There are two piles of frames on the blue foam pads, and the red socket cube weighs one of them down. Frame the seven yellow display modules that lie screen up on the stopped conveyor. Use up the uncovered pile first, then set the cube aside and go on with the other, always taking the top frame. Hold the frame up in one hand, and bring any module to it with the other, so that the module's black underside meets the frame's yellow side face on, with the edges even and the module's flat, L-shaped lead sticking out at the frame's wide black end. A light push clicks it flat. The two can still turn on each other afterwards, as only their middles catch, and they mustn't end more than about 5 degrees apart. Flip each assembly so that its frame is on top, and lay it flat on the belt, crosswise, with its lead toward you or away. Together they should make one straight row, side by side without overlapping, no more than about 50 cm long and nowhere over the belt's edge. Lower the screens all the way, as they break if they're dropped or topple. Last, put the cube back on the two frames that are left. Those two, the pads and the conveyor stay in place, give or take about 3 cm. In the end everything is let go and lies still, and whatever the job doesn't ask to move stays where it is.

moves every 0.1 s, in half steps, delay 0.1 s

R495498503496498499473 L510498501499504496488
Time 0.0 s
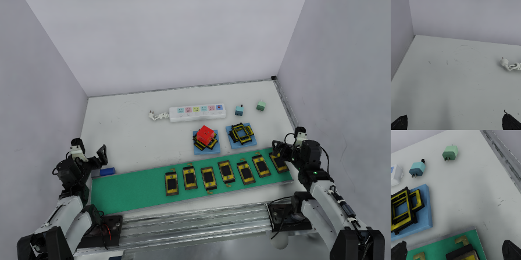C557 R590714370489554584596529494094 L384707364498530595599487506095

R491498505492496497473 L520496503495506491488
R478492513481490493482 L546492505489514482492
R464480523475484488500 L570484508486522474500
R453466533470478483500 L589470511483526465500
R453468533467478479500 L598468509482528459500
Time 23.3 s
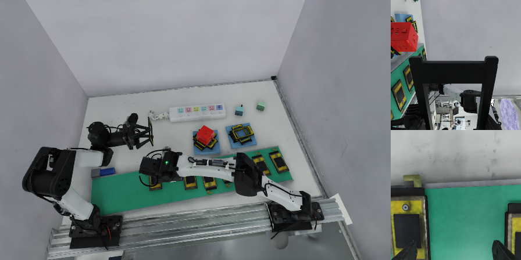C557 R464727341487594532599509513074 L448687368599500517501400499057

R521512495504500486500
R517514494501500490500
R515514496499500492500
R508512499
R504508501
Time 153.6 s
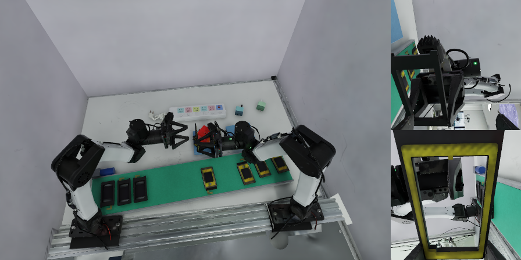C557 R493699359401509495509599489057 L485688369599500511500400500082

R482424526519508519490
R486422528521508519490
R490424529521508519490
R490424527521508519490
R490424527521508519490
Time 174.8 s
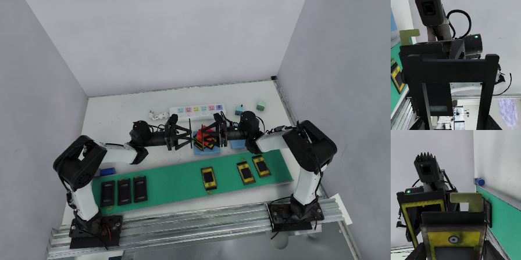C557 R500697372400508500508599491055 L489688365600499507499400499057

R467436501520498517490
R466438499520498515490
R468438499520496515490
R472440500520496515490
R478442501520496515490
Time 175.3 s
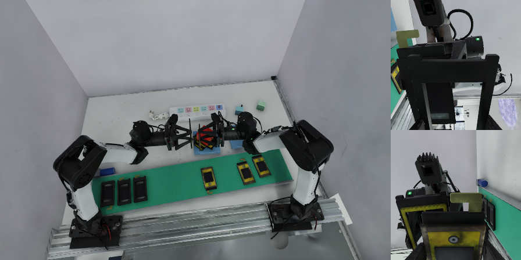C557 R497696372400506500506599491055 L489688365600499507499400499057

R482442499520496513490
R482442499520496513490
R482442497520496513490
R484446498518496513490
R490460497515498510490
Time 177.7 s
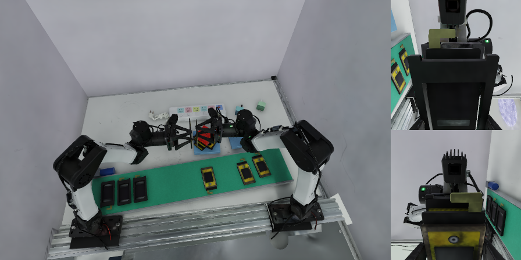C557 R494688372400500499500600500055 L489688365600499507499400499057

R497504495 L503500496
R495504493 L505500495
R493504491496498499490 L505500493500502500490
R494504489 L507500493
R490504484496494499490 L513500484500504500490
R487504478496492499490 L520500475500508500490
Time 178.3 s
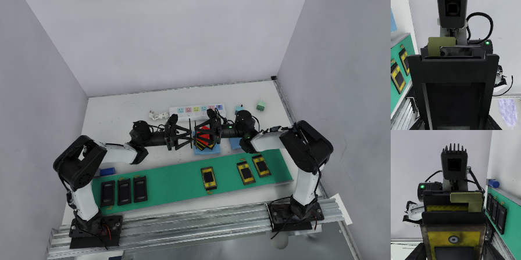C557 R493688370400500497500600500055 L489688365600499506499400499057

R486504474496492499490 L525500469500508500490
R483504467496490499490 L523500469500508500490
R477504462496488499490 L525498469502508500490
R476502460496488499490 L527496466502510500490
R469502451498484500490 L535496457502512500490
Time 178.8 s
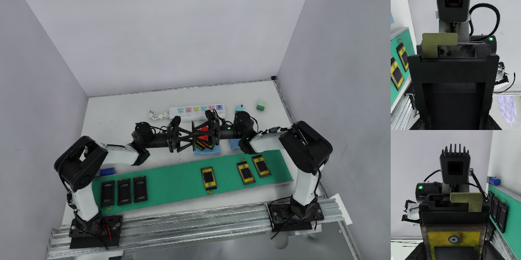C557 R491688368400500496500600500055 L491688362600499504499400499057

R462500442498482500490 L542494450502516498490
R464500442498482500490 L542494450502516498490
R464500444498482500490 L542494452502514498490
R471502453496486499490 L532496460502512500490
R476502460496488499490 L527496468502510500490
R481502467496490499490 L523498471502508500490
R484504469496490499490 L520498477502506500490
R482504469496490499490 L520498477502508500490
R486504474496492499490 L515498480502506500490
R489504478496492499490 L513498484
R492504483496494499490 L510500489502502500490
R496504487496496499490 L505500493
R496504487496496499490 L505498493
R496504487496494499490 L507500491
R496504487496494499490 L507500491
R496504487496494499490 L507500493
R496504487 L507500491
R496504487496496499490 L507500491
R496504487 L505500493
R496504489 L505498493
R496504489 L505500493
R496504489 L505500493
R496504489 L505500493
R496504489 L505500495
R496504489 L505500493
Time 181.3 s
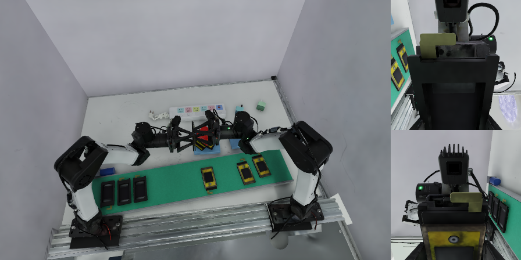C557 R491688368400500496500600500055 L491688362600499504499400498057

R496504489 L505500495
R496504489 L505500493
R496504489 L505500493
R496504489 L505500495
R500502498500500500514 L500500500500500500490
R503502509500502500514 L495500507
R508502513500504500512 L495500505
R513504522500506498500 L495496507
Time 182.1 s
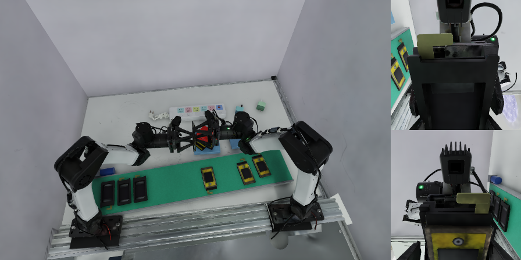C557 R491688367400500494500600499067 L492688362600500503500400498057

R532504541500512498500 L490500513
R547504551502514498500 L490500513
R560510556505512493500 L484500514
R568514557508510485500 L478502513
R559522549516504474516 L467508507497494506490
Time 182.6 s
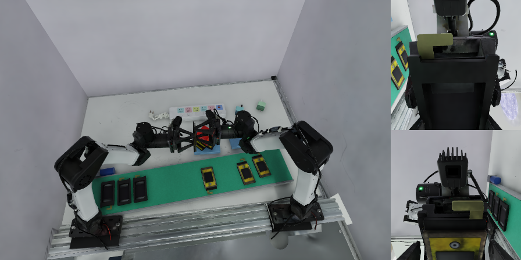C557 R493688369400501495501600499067 L492688361600499502499400498057

R544528541523496465516 L458512500498494512490
R531532537529490458511 L445526488496492528490
R527534538531486452500 L438544479492490539490
R531544535530486448500 L438566469488488551490
R538550528528484446500 L437588464483488558490
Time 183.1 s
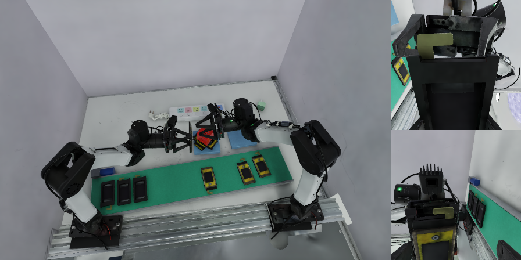C557 R496690375403522490520597516083 L487684358600509504509401493057

R543560527529484444500 L435606464480486566490
R544572529527486441500 L433616460478486569490
R544586529524486437500 L432618455478486569490
R547592527522486435500 L432612452479486570490
R547586525524486435500 L433604448480488568490
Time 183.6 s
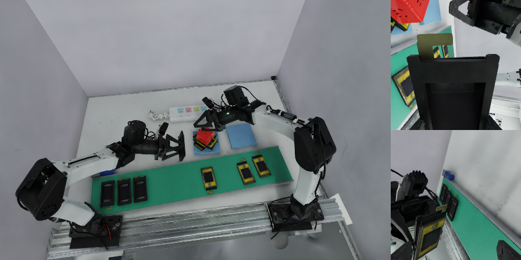C557 R497693379414549487541583537083 L478694351591541510541409498057

R545576521526484437500 L433596450482488568490
R544572517526482437500 L430588455484486566490
R545568521526482437500 L432580457486486567490
R547568523526482437500 L430574457486486565490
R549566525526482435500 L428572457486486565490
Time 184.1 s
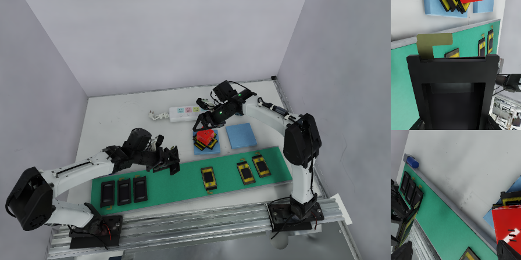C557 R497699381431572490557562554083 L471705343573568510568427504057

R551564526526482435500 L426570457488484565490
R552562528526482435500 L424568456488484565490
R554562528526482435500 L424566456488482565490
R556558529524484437500 L423562460489480563490
R555550524518488448500 L433552474488480551490
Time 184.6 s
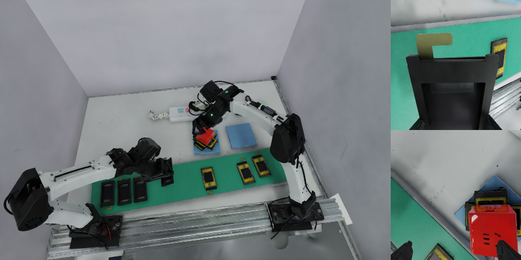C557 R498706383456590498563533570083 L463713334547588511588453506057

R555544524515490454500 L436554478489480549490
R555538524512492457500 L440556481487482545490
R550534528512492459500 L444552480490482543490
R545532525509494465500 L452544481488484537490
R546530519507496469500 L455540487489484531490
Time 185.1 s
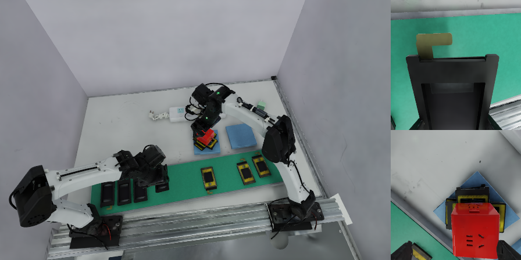C557 R499709385473596505563513577083 L458719330527596510596472510057

R546526517504496474500 L461538490490484529490
R544522519504498476500 L461540490490486527490
R539522520503498478500 L463542488490486529490
R538522518501498480500 L465534491490488525490
R536524515499498482500 L467532493491488523490
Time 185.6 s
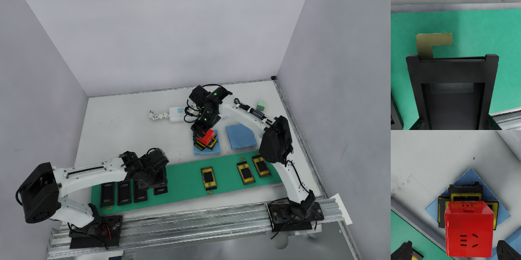C557 R501711386480598509561506579083 L456722329518598509597481511057

R536522514498500484500 L468532495491488521490
R536520515498500486500 L468530495491488519490
R536520515498500486500 L469528493491488517490
R532518513498502488500 L469522493491488517490
R527514512498502490500 L469520493492488515490
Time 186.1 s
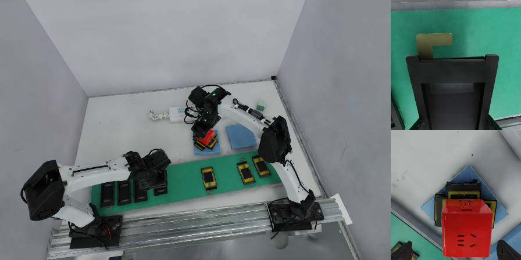C557 R502712386484598509560503580083 L456724329515599508598484512057

R519506511499502496500 L469520493492488515490
R513498510 L469520493492488515490
R505496505 L470520496494490515490
R500496500 L476516496494492511490
R496496497 L484508498497496508490
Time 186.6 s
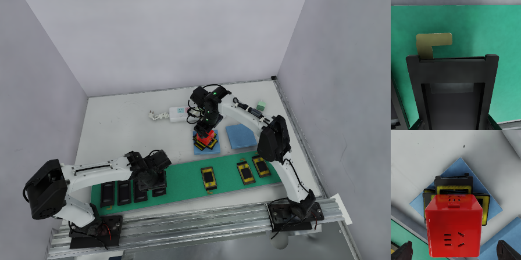C557 R505714388488599508561501579083 L454726328511599506598489515057

R497496495 L492504499
R497496495 L496502501
R496496497
R496496497
R498496498
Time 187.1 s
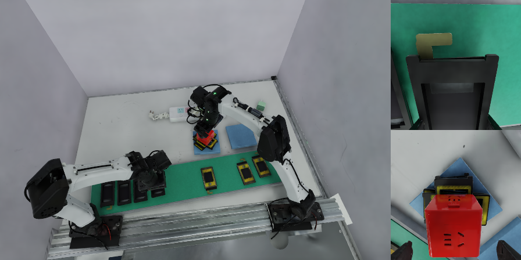C557 R505714388488599508561501579083 L453726328508600505598491517057

hold
hold
R498494502
R498492502
R498492502
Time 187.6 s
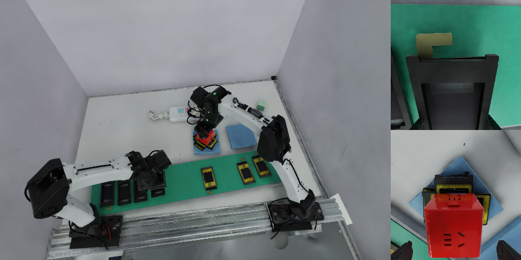C557 R506714388488599507561501579083 L452726328508600505598491517057

R498498502 L500506500
R498502500 L500512500497500504490
R498514500502502500500 L500522500495500507490
R496526499 L500530502492500511490
R493532503 L504526503495500509490
R491532503 L509516505497500506490
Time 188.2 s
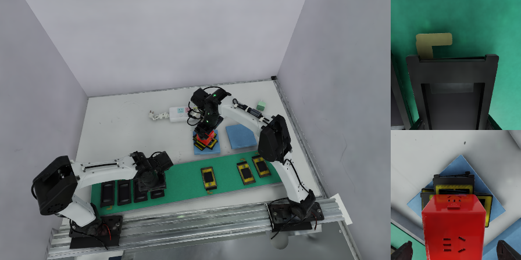C557 R506717387488599507561501579083 L451731327503600501598497517057

R489526506 L513506508
R489524504 L513502508500502498490
R489522504 L513502508500502498490
R491522503 L513502508500502500490
R491522503 L511504506
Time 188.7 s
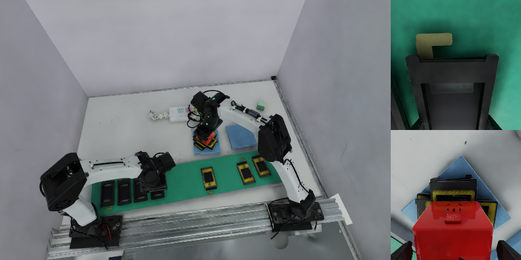C557 R505721388487599508561501579083 L451733327499600499598501517057

R494526501 L511506506
R494526499 L511508506500500500490
R496524497 L511510506
R496522497 L511508506
R496518497 L511510506
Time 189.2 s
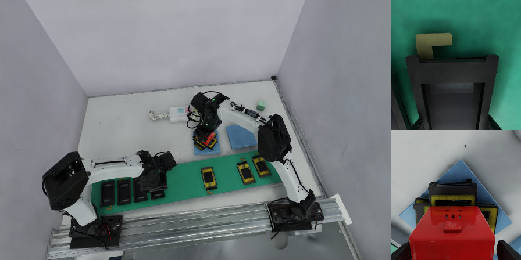C557 R505723389486599509561501579083 L451733327497600498598503517057

R496518497 L511510506
R499518496 L511510506
R499518496 L511510506
R499518496 L511510506
R499516496 L511510506
R499516496 L511510506
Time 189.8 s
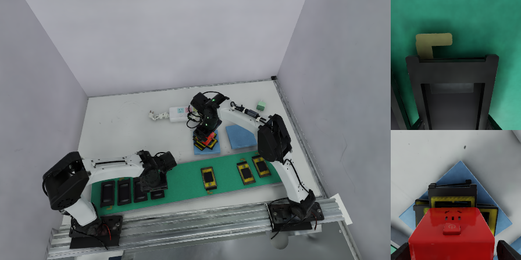C557 R504723389486599509561501579083 L451733327497600498598503517057

R499516496 L511510506
R499516496 L511510506
R498512498 L511510506
R500504500 L511510506
L511510506
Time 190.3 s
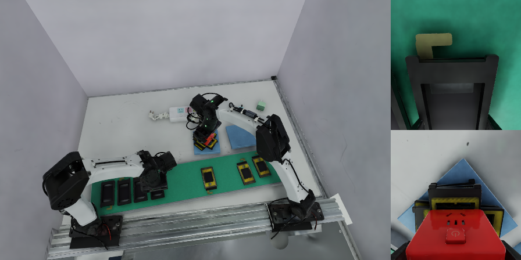C557 R504725388487599508561501579083 L451733327497600498598503517057

R502496502 L511510506
R502496502 L511510506
R502496502 L511510506
R500496502 L511510506
R500496502 L511510506
R500496502 L511510506
R500496502 L511508506
R500496502 L511508506
R500496502500502502463 L506504503
R500496502500502500463 L500500500500500500490
R500496502500502500475 L500500500500500500514
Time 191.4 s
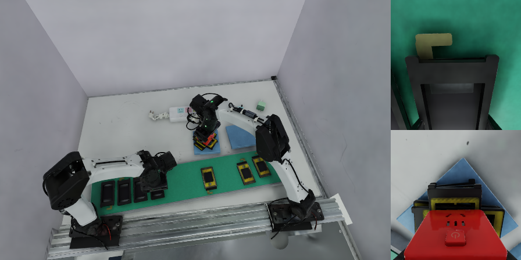C557 R504726388488599508561501579066 L451733327497600498598504517057

R500496500500502502488 L500500500500500500506
R500496500500502502488
R500496500500502502488
R500496500
hold
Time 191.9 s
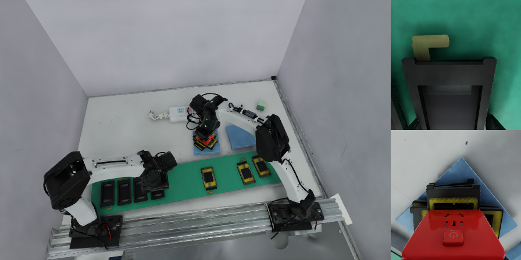C557 R504726388488599508562501578060 L451733327497600498598503517062

hold
R500492500 L500492500502500498500
R500486500 L500488500503500496500
R500470502504500503490 L500474500505500493500
R500454502503500505490 L500462500505500491500
R500434502503498505490 L500450500505500491500
R500414502505498505490 L496446497505500493500
R513408506505498505490 L496444497
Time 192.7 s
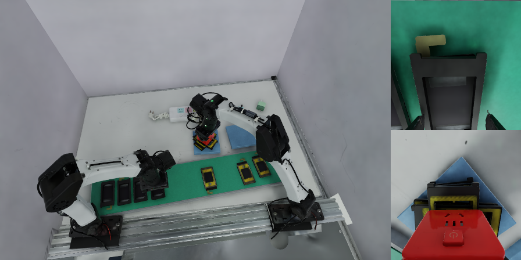C557 R504722389487599509562501578060 L452729328501600501598499518062

R532416505 L500442500501500496500
R564434505 L507444507502500488521
R585440513 L508450511503502482521
R593450516 L506458511501502480514
R595462516502496502490 L516460515500504472500
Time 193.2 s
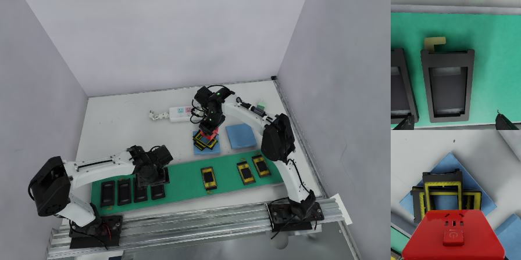C557 R511715390488599509563501577060 L452722330505600503598494519082

R586474517501494504490 L524462516501506466500
R582484516501492504490 L532462519502508462500
R584490517503492505490 L537462524505510456500
R584490519505490507490 L539464524503510452500
R570488517505490507490 L536470519503510456500
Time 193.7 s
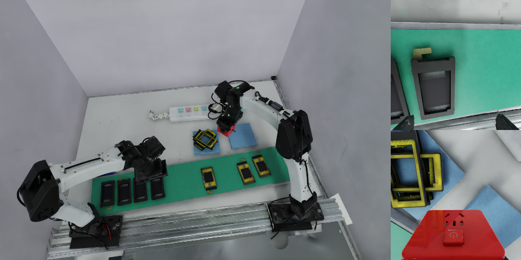C557 R530714392491599506565501576060 L454716335522598505596478519082

R568490518507490507490 L539466522505512452500
R568498518505490507490 L545462525508514449500
R557500513505490507490 L543464521507512455500
R559504513505490507490 L547458527508512449500
R558508515507490507490 L552452530509514443500
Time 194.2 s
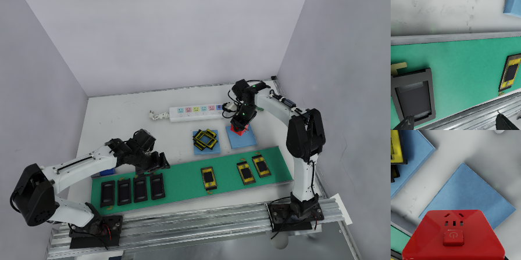C557 R547717396491599506565502576060 L458712341544589506588455518082

R543516510507490507490 L554446534510514435500
R531522509507492507490 L557438539512514431500
R509528507507492507490 L561432537515516429500
R497532506507492507490 L563426540517516428500
R491530507507492507490 L561426539517516428500
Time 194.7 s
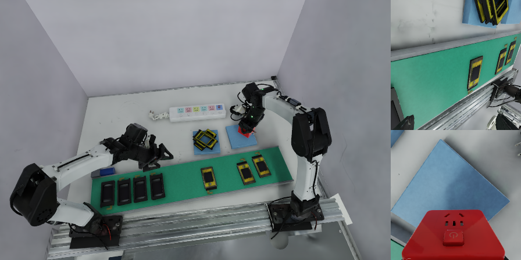C557 R554724396490599506565502576060 L463708348567573508572432517082

R491532507505492507490 L561428539515514427500
R493530507505494507490 L559432539513514427500
R493532505503494507490 L557430539513514427500
R494532501501494504490 L551428538514514431500
R494530499499494504490 L546424531516514436500
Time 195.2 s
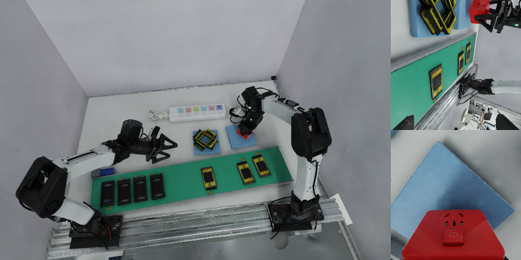C557 R554729397489599509564500577060 L471701359590542511541410512082

R494528499499494504490 L539426524516514444500
R496526497497496504490 L527436508514514458500
R497528495495494503490 L520442503514514464500
R497526493495494503490 L516450498513512468500
R497528493496494501490 L514460500511512469500
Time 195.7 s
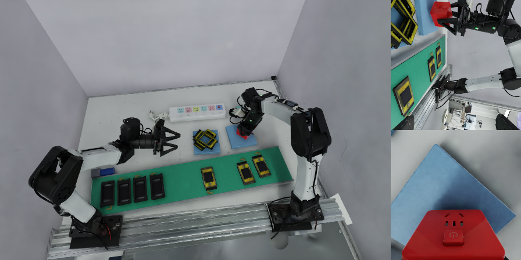C557 R553730398488599510564500577060 L475695364597522511521403507082

R497526491496494501490 L512468498508512473500
R499526494496496501490 L510466498508512475500
R499526494496496501490 L509464495510510475500
R499528494496496501490 L509464495512510473500
R499526492496496501490 L505468493511510479500
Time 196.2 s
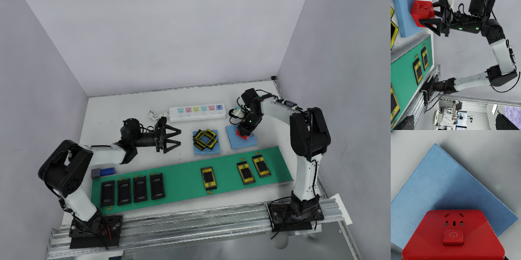C557 R553731398488599510564500577060 L478692367599509510508401506082

R499524492496496501490 L503472490510510485500
R499520492496496501490 L500474486510508489500
R499520492496496501490 L500476486509508491500
R499520492496496501490 L500480486509508493500
R499520492496496501490 L500484486507508493500
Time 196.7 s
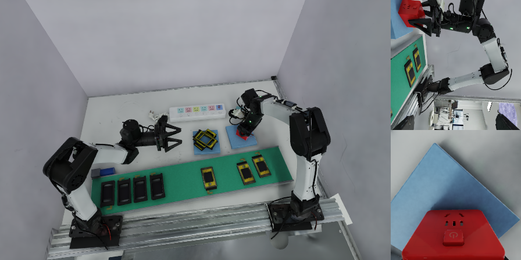C557 R553732398488599510564500577060 L478690367600504509504400505082

R499520492496496501490 L500488488507506495500
R499520492 L499492492505504497500
R501520492 L499500496
R501520492 L500504498
R501520492 L500506500
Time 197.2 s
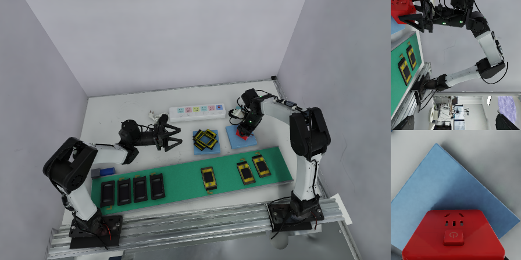C557 R553732398487599510563500578060 L478688365600501506501400501082

R501520492 L500506502
R501520492 L500506502
R501520492 L500504502
R501520492 L500504502
R501520492 L500504502
R501520492 L500504502
R501520492 L500504502
R501510496 L503502509498496500500
R500500500500500500490 L506500515500494500500
R500502500500500500528 L509496522500490498500
R500502500500500500528 L511490524503488496500
R500490500502500500523 L511486522505490497500
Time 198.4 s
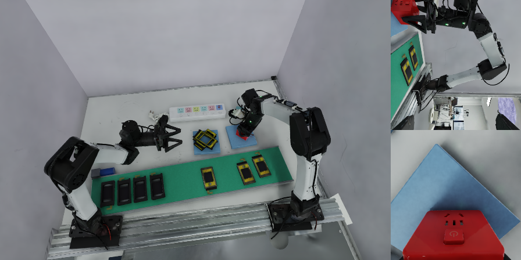C557 R553732398487599510563500578086 L478690367600502508502400503082

R500478500 L510482516505494497500
R500450498504500501500 L508478511507496495500
R500420500 L509478509507498495500
R500420500506500501500 L509478507507500495500
R497398504508500503500 L509476507507500495500
